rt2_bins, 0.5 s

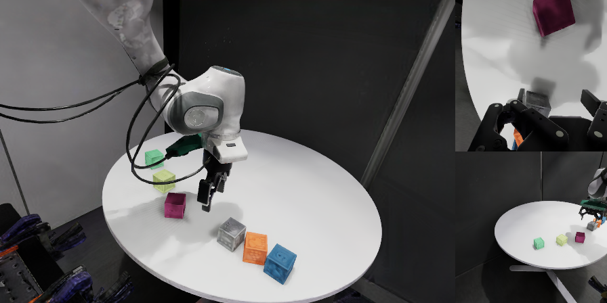R 526 -185 94, 0 2 -100, 97 26 1, 88. Camera 105 -494 517, 74 50 -45, 60 -79 11

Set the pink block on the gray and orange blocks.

0 122 171 122 128 127 159 1
